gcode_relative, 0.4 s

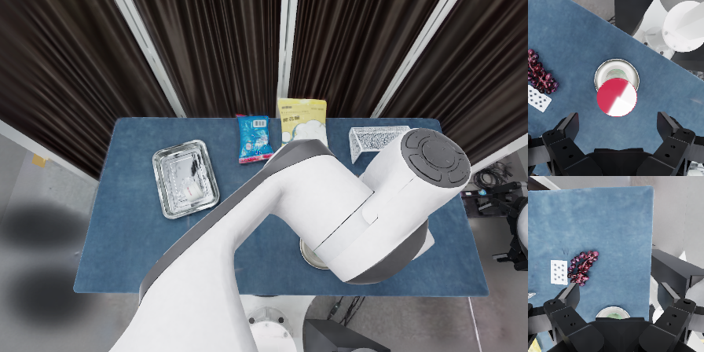R 324 -423 312, -2 0 -100, -100 -1 2, 85. L 330 -153 288, -1 0 -100, -53 85 0, 85. Camera 209 3 857, 38 3 -93, 3 -100 -2

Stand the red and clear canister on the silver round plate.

M2
